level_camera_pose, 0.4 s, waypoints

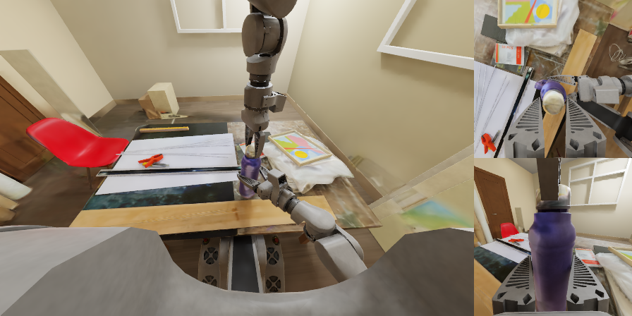R 55 498 407, -52 27 81, 84 0 54, 103. L 62 360 404, 0 100 0, 44 0 -90, 61. Base. Head 0 45. Camera 708, 0 71 70, 100 0 0
R514625352448527581584500554103 L516590351500600500544500410061 B500500500 E500500

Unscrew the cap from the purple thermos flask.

R514624352448526582584499554063 L516589351500600500559500419020 B500501500
